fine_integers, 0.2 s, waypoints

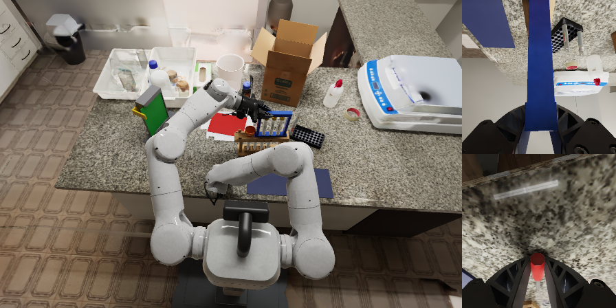R 369 75 12, 44 -8 -90, 20 98 1, 13. L 559 -97 287, 8 -89 -46, 100 10 0, 20. Camera -166 30 1079, 54 3 -84, 8 -100 1
36856,7547,1189,2680,26704,-535,1346,55854,-9702,28745,14611,16085,-8941,2008

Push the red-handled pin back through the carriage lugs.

36858,7546,1190,2707,26710,-542,0,55861,-9883,28525,14619,16079,-8934,0
